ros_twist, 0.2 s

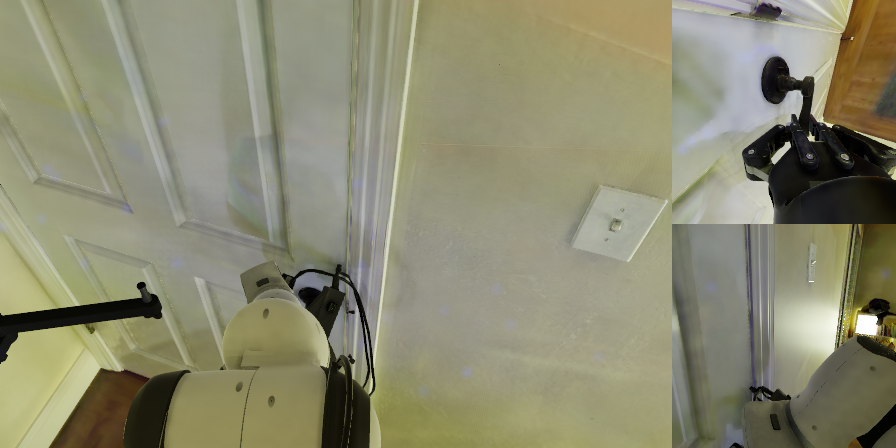R 565 458 -24, 41 42 -81, -84 -18 -51, 20. Camera 146 2 991, 50 37 -78, 60 -80 0

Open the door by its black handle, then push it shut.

twist: {linear: {x: 0.015, y: -0.042, z: -0.074}, angular: {x: -0.56, y: -0.15, z: 0.29}}
gripper: {position: 0.000}
